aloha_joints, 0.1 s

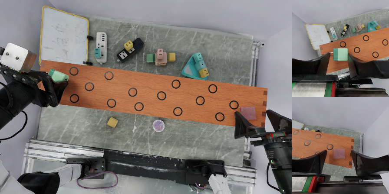R joints -6 59 85 -48 -10 -4, 287 -309 401, 93 8 -35, 9 -100 0, 91. L joints -1 102 144 -82 16 13, 376 263 418, 73 -29 -62, -37 -93 0, 62. Camera 298 8 853, 7 -1 -100, 2 -100 1
[-0.018, 1.772, 2.505, -1.431, 0.284, 0.235, 0.67, -0.106, 1.027, 1.490, -0.840, -0.183, -0.076, 0.99]

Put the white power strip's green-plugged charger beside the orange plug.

[-0.018, 1.772, 2.520, -1.451, 0.285, 0.235, 0.31, -0.106, 1.027, 1.490, -0.840, -0.183, -0.076, 1.00]
